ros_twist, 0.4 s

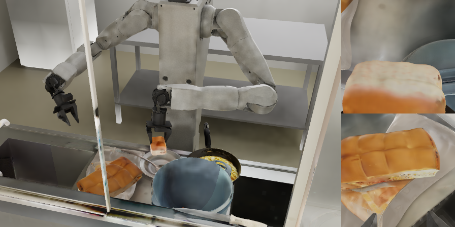R 491 -395 283, 47 67 -58, 82 -57 0, 40. L 521 19 275, 27 2 -96, -42 90 -10, 57. Base. Head 0 56. Camera 1792 436 1342, -79 -23 -56, -27 96 0

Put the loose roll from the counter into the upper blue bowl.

right_twist: {linear: {x: -0.041, y: 0.060, z: -0.031}, angular: {x: -0.22, y: 0.10, z: 0.16}}
right_gripper: {position: 0.041}
left_twist: {linear: {x: 0.119, y: 0.262, z: 0.014}, angular: {x: 0.03, y: 0.25, z: 0.88}}
left_gripper: {position: 0.056}
cmd_vel: {linear: {x: 0.000, y: 0.000}, angular: {z: 0.000}}
head: {pan: 0.00, tilt: 0.00}
